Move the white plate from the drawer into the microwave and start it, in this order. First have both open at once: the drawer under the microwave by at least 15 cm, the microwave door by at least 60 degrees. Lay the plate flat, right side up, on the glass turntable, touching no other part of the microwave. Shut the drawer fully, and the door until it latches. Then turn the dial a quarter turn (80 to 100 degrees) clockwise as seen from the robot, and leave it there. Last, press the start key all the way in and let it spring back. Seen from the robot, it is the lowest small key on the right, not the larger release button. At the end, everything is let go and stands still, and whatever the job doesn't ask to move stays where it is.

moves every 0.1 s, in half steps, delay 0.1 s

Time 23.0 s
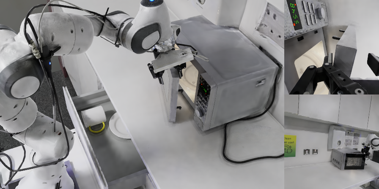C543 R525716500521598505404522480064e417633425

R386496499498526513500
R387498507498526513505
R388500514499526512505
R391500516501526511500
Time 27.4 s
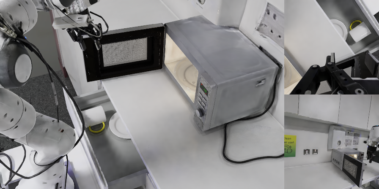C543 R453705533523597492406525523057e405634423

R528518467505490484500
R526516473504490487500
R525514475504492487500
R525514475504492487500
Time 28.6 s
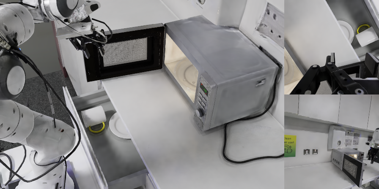C543 R457708527529596494406529516057e402636416

R508504494503500494500
R503502496
hold
hold
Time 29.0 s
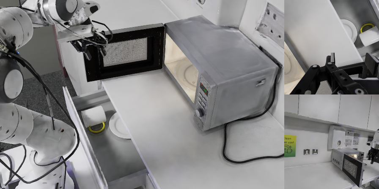C543 R458708526532595496406532515057e402637414

hold
hold
hold
hold
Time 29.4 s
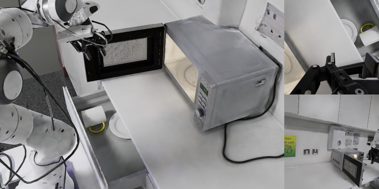C543 R458708526532595496406532516057e401637414

hold
hold
hold
R502530499495490496500
R503558496491480491500
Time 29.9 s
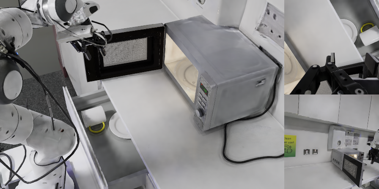C543 R458709526532595496407532516057e401637414

R503576492490474489500
R500590487487466489500
R499594485487462489500
R498586483490464489500
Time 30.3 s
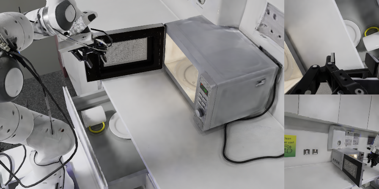C543 R459721526539592496408539503057e402637415

R500588482489462488500
R500588482489462488500
R500582482487464489500
R500586482487464489500
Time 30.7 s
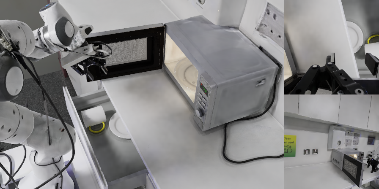C543 R459734524546589498412545486057e402637416

R501590484487462489500
R502584486487464489500
R503588485488466490500
R506590486488470490500
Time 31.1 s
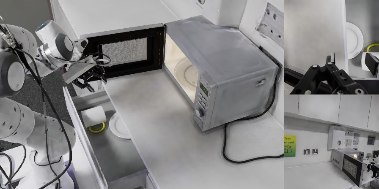C543 R458747522552586502419550468057e402636419

R509586486491476491500
R508592489495484494500
R508594494495490496500
R507594496497496499500
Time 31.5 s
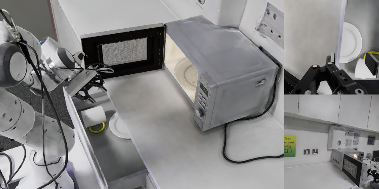C543 R458759520556583506427553457057e403634428

R506598499
R505600502
R507584505
R508584511
